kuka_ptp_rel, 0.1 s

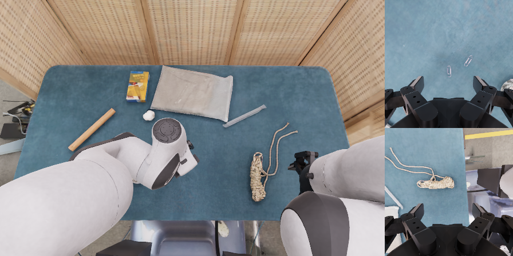R joints 1 -41 -1 -153 0 113 46, 332 -251 321, 1 1 -100, -100 1 -1, 85. L joints -23 13 0 -145 0 158 69, 423 71 63, 0 0 -100, -68 74 0, 85. Camera 258 -7 861, 35 4 -93, 11 -99 0

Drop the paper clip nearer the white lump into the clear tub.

L: PTP_REL {A1 -0.02, A2 1.48, A3 0.02, A4 0.06, A5 0.01, A6 1.36, A7 -0.19}
L: GRIP(45.0)
